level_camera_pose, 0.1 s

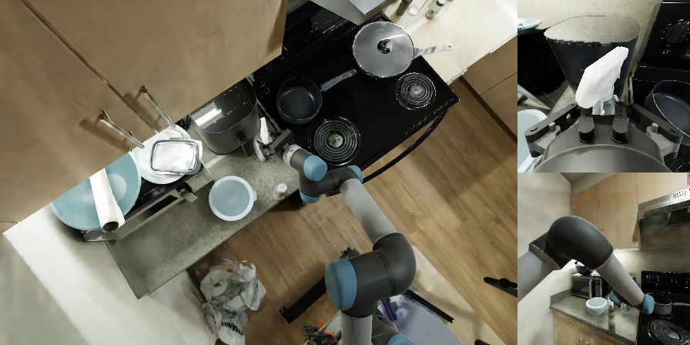R 28 1160 367, -58 58 57, 70 0 71, 36. Camera 1371, 0 98 19, 100 0 0
R507790342442558557570500571036

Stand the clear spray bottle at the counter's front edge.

R507789342442558557570500571000
